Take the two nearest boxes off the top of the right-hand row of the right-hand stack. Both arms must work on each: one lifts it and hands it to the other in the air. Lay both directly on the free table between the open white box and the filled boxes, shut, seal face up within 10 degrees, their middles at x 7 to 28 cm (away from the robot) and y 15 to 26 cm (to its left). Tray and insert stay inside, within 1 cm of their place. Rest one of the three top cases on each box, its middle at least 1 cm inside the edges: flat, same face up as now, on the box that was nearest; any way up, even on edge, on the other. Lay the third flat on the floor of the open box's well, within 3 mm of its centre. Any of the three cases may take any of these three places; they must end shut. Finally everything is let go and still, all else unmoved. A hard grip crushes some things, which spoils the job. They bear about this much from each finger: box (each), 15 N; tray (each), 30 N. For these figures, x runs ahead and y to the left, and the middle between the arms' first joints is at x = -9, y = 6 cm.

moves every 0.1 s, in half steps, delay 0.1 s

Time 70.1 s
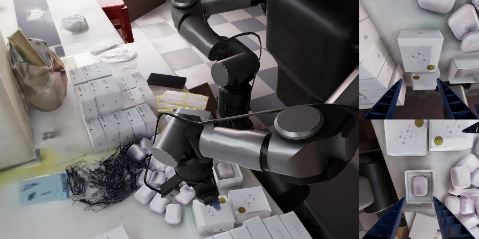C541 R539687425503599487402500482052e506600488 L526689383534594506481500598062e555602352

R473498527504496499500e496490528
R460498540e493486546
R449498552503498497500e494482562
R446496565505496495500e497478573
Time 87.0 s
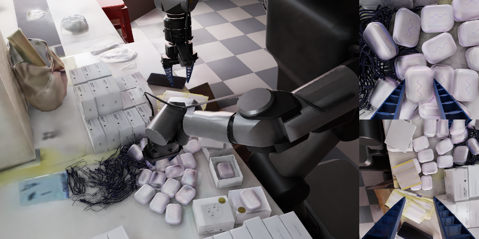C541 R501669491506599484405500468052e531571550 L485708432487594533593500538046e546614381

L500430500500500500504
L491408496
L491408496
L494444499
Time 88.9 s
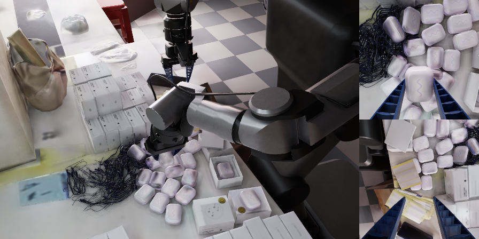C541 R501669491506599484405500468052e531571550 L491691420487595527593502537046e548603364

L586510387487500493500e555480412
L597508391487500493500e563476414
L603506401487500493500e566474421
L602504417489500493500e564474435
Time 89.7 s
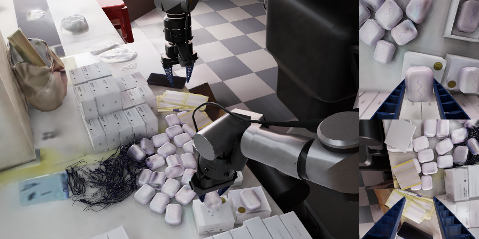C541 R501669491506599484405500468052e531571550 L524691385495599513592500538046e569594337

L507502497
hold
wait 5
L498512501
L498524501
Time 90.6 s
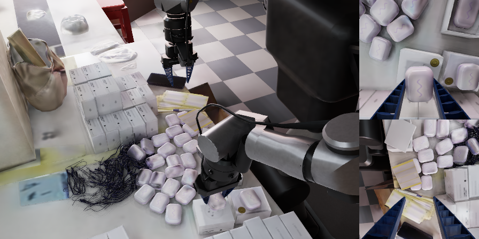C541 R501669491506599484405500468052e531571550 L525692384495599513592500538046e570594336

L501532502502502500500
L503526503
L501526502502500499500
L499528504
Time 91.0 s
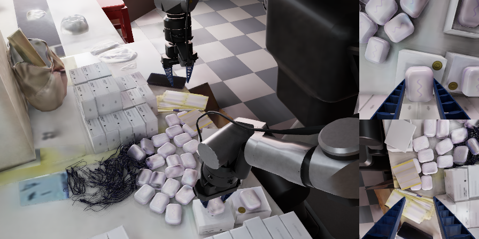C541 R501669491506599484405500468052e531571550 L525697384494599514593500538046e570596337

L502520500
L504516501
L500516502
L501512502500500500516
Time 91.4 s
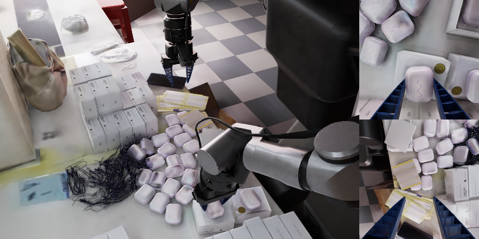C541 R501669491506599484405500468052e531571550 L525701384495599515592499538046e570598338

L501506502500502500516
L501502502500502500511
hold
hold
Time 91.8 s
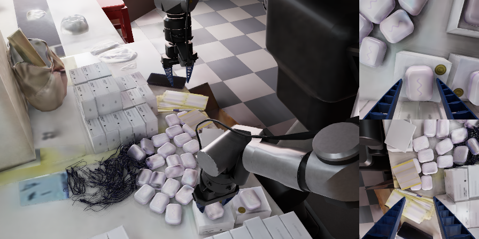C541 R501669491506599484405500468052e531571550 L525702384494599515593500538061e570598338

hold
L501472502
L502440500
L493412496500498502539
L493402496500500502539
L492396498500500502526
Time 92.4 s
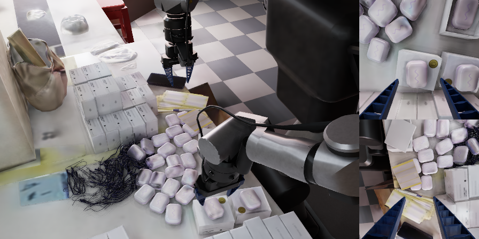C541 R501669491506599484405500468052e531571550 L526690385496599515593498538084e571592336

L492396498500500502506
L492436498
L494478499
hold
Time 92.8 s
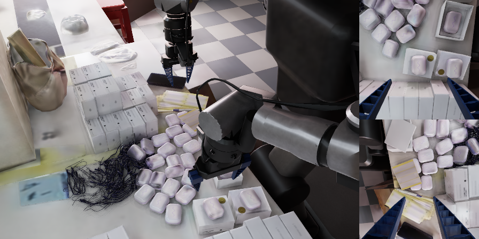C541 R501669491506599484405500468052e531571550 L525675385495599515593499538100e573584334

hold
L499498498
L499498498
hold
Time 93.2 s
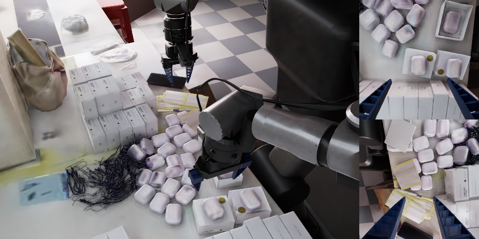C541 R501669491506599484405500468052e531571550 L525674385495599515593499538100e573584334

hold
hold
hold
hold
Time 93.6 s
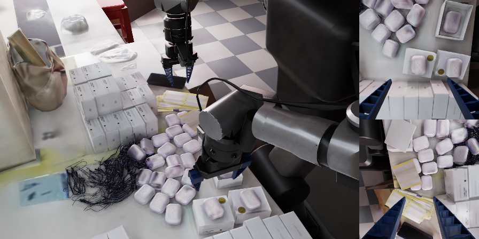C541 R501669491506599484405500468052e531571550 L525674385495599515593499538100e573584334

hold
hold
hold
hold
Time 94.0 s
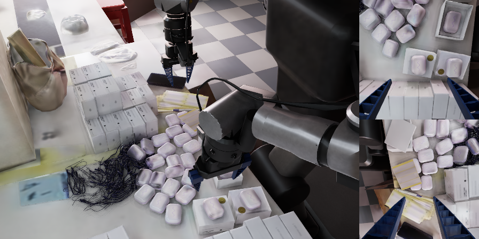C541 R501669491506599484405500468052e531571550 L525674385495599515593499538100e573584334

done
